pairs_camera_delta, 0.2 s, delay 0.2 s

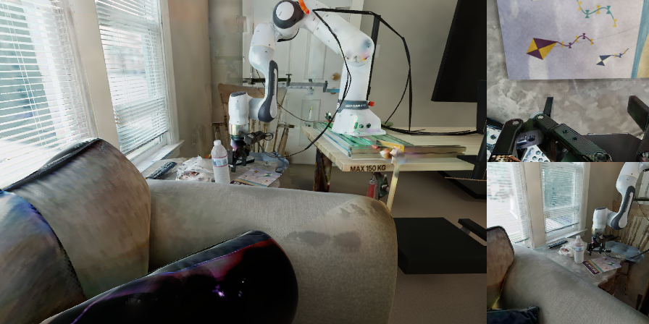R -21 33 1199, 0 94 34, -52 29 -80, 88. Camera 469, 0 -94 -34

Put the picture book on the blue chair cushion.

position x=+6 y=+27 z=+8 rotation rx=+0.4 ry=-0.4 rz=-0.5
